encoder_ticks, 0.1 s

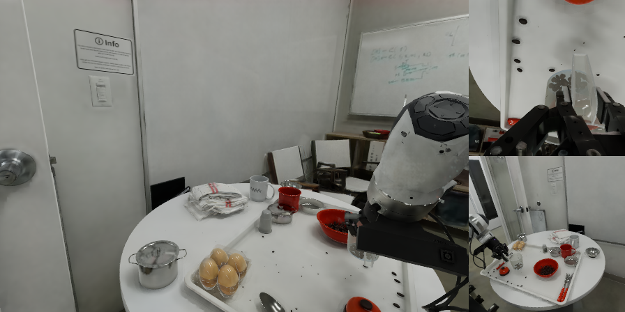R joints 16 25 4 -137 -64 142 151, 451 84 140, 17 -50 -85, 95 32 1, 25. Camera 405 613 437, 62 -75 -25, -76 -65 3
2235,2327,2090,493,1317,3665,3763,25

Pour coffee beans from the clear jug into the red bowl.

2284,2406,2052,532,1266,3681,3809,0
